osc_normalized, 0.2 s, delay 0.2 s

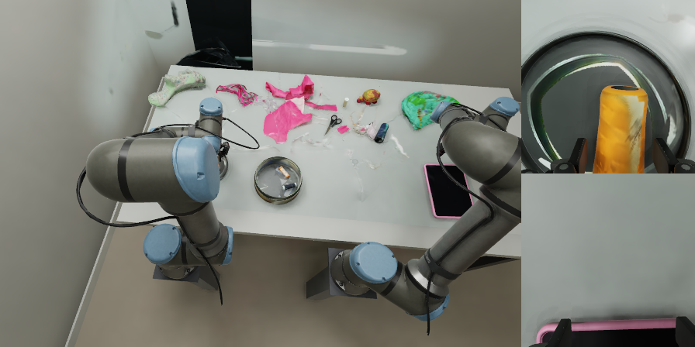R 507 -749 48, 0 0 -100, 5 -100 0, 87. L 397 254 47, -6 12 -99, 42 -90 -13, 59. Camera -175 11 1036, 47 3 -88, 8 -100 1

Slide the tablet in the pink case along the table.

[-0.060, 0.009, -0.038, -0.002, -0.006, 0.016, -0.99, -0.062, -0.289, 0.086, -0.016, 0.016, 0.375, -0.35]
